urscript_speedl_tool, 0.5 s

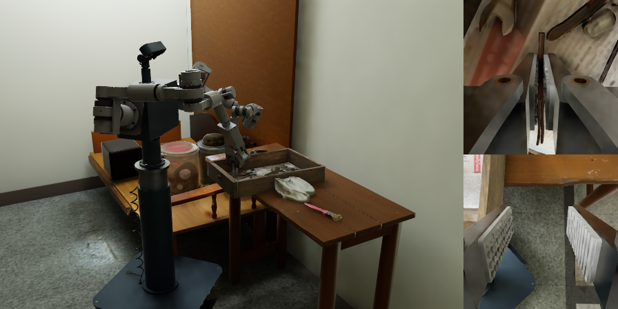R 54 646 1661, 38 90 20, 47 0 -88, 41. L 15 823 1971, 1 100 0, 84 -1 -54, 4. Camera 846, 0 34 94, 100 0 0

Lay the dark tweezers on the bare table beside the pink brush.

speedl(in_tool([0.000, 0.000, 0.000, 0.00, 0.00, 0.00]), a=5) # right
rq_move(120) # right
speedl(in_tool([0.001, -0.001, -0.021, 0.00, 0.00, 0.00]), a=5) # left
rq_move(249) # left
